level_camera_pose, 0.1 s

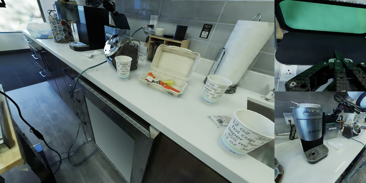R -163 4 992, 52 68 51, -69 -1 72, 0. Camera 302, 5 56 83, 100 -9 0
R459501498552568551431499572000

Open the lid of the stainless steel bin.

R466501505552569550431500572000
